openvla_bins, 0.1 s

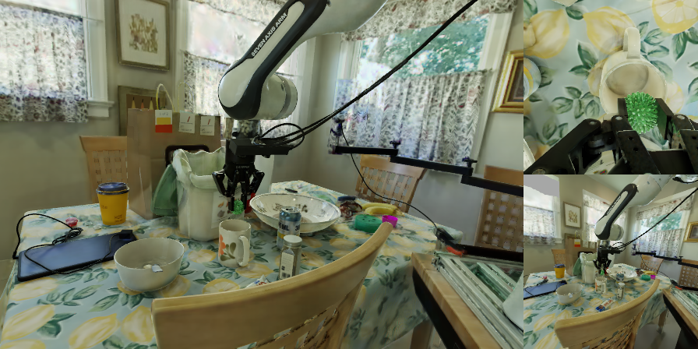R -62 78 708, -7 98 21, -86 5 -50, 31. Camera 384, 7 -98 -21

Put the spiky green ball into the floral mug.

127 133 130 128 128 128 0
